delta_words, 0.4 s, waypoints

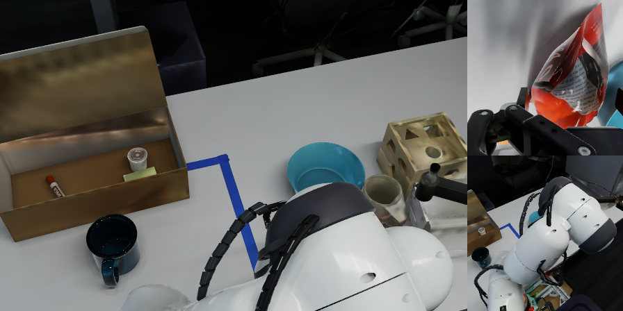R 216 1065 598, 5 84 53, -50 -44 75, 89. Camera 1129, 0 79 62, 100 0 0

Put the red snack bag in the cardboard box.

R right 9 down 33 away 21 tipaway 1 cw 1 tipright 1 close 1
